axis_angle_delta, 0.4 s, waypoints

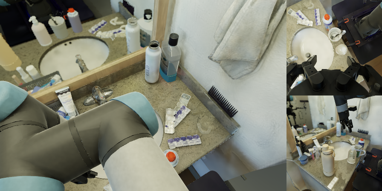R 360 49 303, -17 -27 -95, -85 53 0, 85. Camera 185 19 806, 45 -30 -84, -53 -85 2

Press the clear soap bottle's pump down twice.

done
